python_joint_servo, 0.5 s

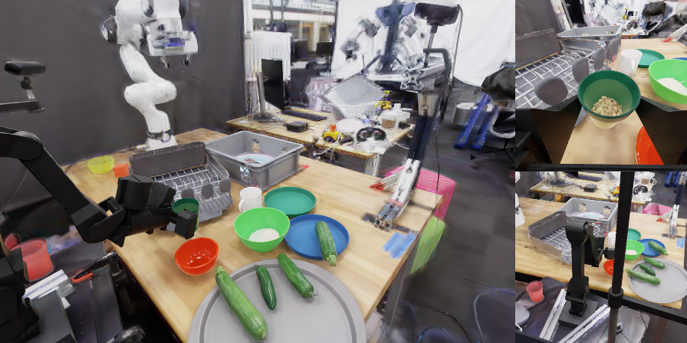R joints -1 98 22 50 -17 -3, 383 44 108, 86 28 -43, 27 -96 -8, 69. Camera 124 -537 511, 62 65 -44, 70 -71 -6
arm.servo_j([-0.020, 1.713, 0.382, 0.866, -0.303, -0.061])
arm.gripper.move(0.069)

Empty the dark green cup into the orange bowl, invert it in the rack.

arm.servo_j([-0.050, 1.712, 0.327, 0.948, -0.277, 0.310])
arm.gripper.move(0.065)
